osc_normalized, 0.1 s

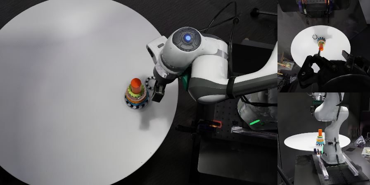R 412 51 347, 16 5 -99, 6 100 6, 88. Camera 413 429 1489, 5 -29 -96, -99 -15 0

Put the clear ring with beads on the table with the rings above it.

[0.040, -0.045, -0.067, 0.012, 0.086, -0.073, -1.00]
